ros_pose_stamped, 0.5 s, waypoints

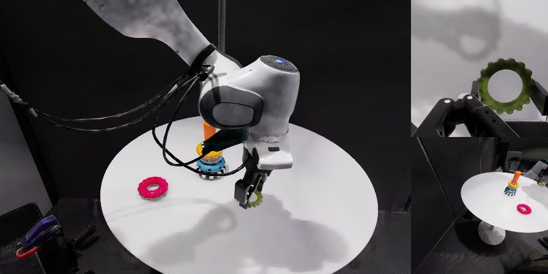R 587 -218 95, 4 13 -99, 99 11 6, 65. Camera 175 -494 537, 60 64 -48, 72 -69 -2
pose: {position: {x: 0.5874, y: -0.2178, z: 0.0947}, orientation: {x: -0.665, y: -0.744, z: -0.064, w: 0.029}}
gripper: {position: 0.0651}

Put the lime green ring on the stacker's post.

pose: {position: {x: 0.6374, y: -0.0687, z: 0.2470}, orientation: {x: -0.664, y: -0.745, z: -0.048, w: 0.040}}
gripper: {position: 0.0434}
